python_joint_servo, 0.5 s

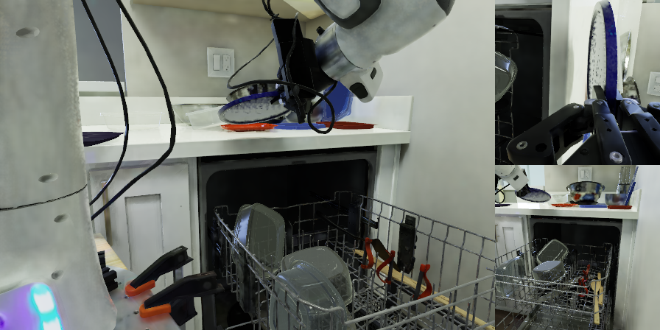R joints -7 -1 -1 -144 76 106 -52, 450 164 101, 11 92 -37, 4 37 93, 9. Camera 2 -328 93, 59 78 -20, 80 -60 0
arm.servo_j([-0.123, -0.015, -0.021, -2.517, 1.327, 1.851, -0.902])
arm.gripper.move(0.009)

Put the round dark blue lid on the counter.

arm.servo_j([-0.058, -0.093, 0.032, -2.672, 1.482, 1.831, -0.980])
arm.gripper.move(0.000)
